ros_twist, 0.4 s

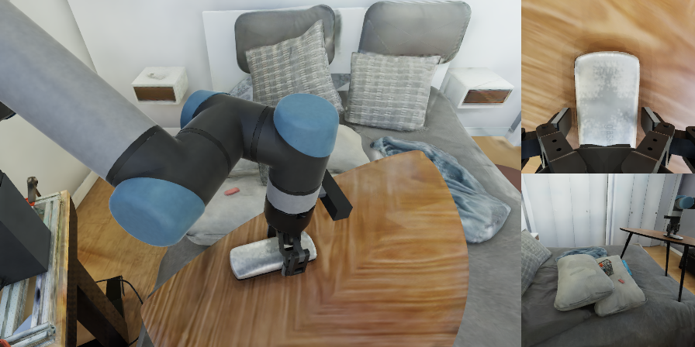R 569 -406 -5, -5 7 -100, -13 -99 -6, 74. Camera 409 -670 455, 32 68 -66, 91 -42 0

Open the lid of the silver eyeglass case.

twist: {linear: {x: -0.018, y: 0.001, z: 0.020}, angular: {x: -0.02, y: -0.05, z: -0.02}}
gripper: {position: 0.074}
